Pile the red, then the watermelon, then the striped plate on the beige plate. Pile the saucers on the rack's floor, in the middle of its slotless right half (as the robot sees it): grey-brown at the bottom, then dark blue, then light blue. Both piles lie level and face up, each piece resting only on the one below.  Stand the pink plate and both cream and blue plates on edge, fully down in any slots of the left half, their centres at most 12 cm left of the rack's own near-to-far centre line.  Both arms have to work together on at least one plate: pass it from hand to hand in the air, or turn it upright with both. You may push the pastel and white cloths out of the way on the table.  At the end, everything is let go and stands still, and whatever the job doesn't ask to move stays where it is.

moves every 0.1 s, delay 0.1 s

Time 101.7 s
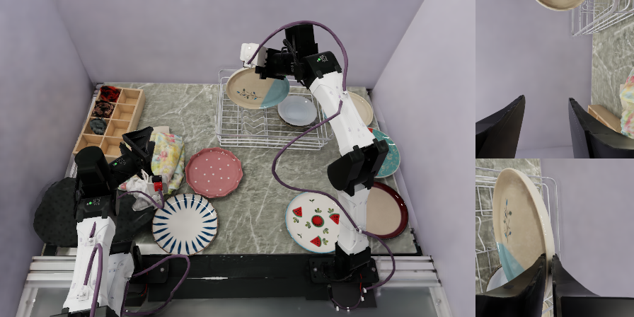C559 R523664430437556554507435576009 L452670369569512571500599484050

R500502498
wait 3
R500503501
R499506501499500500491
R499511502
R498515503498500501491
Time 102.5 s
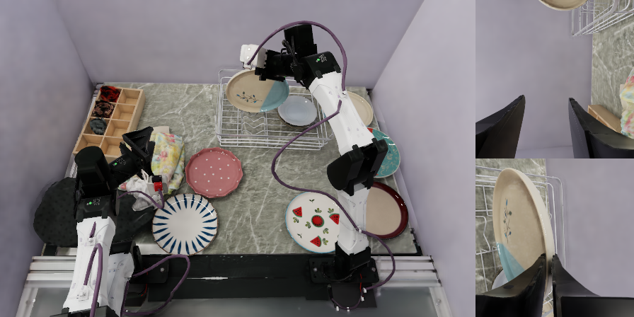C559 R523665429437557552506437577009 L452670369569512571500599484050

R498521504497500501491
R498519505
R498516506499500502491
R497516506
R497515505500500502491
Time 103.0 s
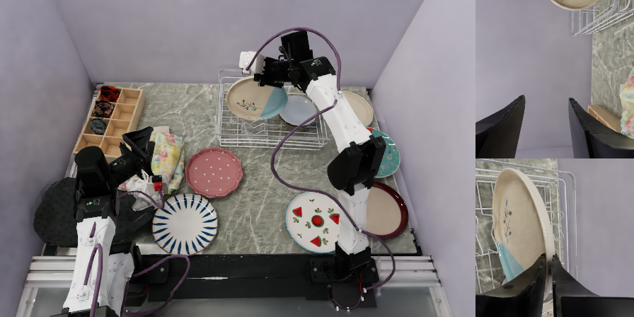C559 R523674430438561549506442581009 L452670369569512571500599484050

R497517505500499502491
R497516504499500502491
R497516504
R498517504500500501491
R498519503499499501491
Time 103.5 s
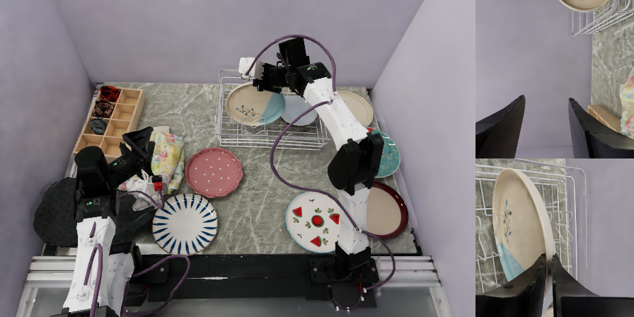C559 R523682431438562547507444583009 L452670369569512571500599484050

R499515501
R499514501499500501491
R499512500
R498506499
R498502500
